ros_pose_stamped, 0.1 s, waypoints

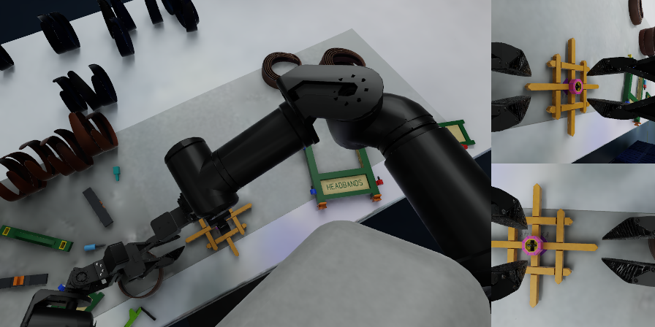R 347 16 63, 0 -1 -100, 99 10 0, 44. L 341 141 34, 6 -84 -55, -100 -6 0, 26. Camera 165 21 872, 34 -17 -93, -44 -90 0
right_pose: {position: {x: 0.3466, y: 0.0157, z: 0.0634}, orientation: {x: 0.671, y: 0.742, z: -0.002, w: 0.003}}
right_gripper: {position: 0.0436}
left_pose: {position: {x: 0.3406, y: 0.1410, z: 0.0339}, orientation: {x: 0.641, y: -0.602, z: 0.348, w: 0.324}}
left_gripper: {position: 0.0260}

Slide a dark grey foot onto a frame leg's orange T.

right_pose: {position: {x: 0.3466, y: 0.0167, z: 0.0694}, orientation: {x: 0.674, y: 0.739, z: -0.002, w: 0.001}}
right_gripper: {position: 0.0445}
left_pose: {position: {x: 0.3393, y: 0.1451, z: 0.0356}, orientation: {x: 0.640, y: -0.599, z: 0.352, w: 0.329}}
left_gripper: {position: 0.0258}
